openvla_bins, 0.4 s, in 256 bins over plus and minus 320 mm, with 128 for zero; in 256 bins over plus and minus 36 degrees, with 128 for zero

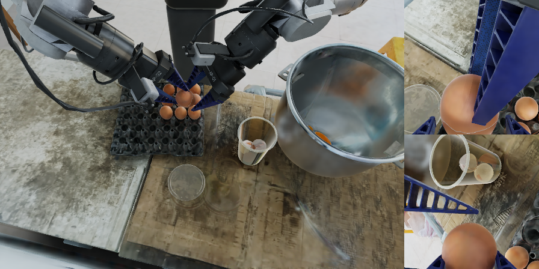R -50 -92 633, 71 39 59, -68 62 40, 38. L -30 -87 650, -71 55 44, -37 -83 42, 58. Camera 783, 0 -46 -89

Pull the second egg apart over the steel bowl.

128 128 128 128 128 128 77 128 128 128 128 128 128 71
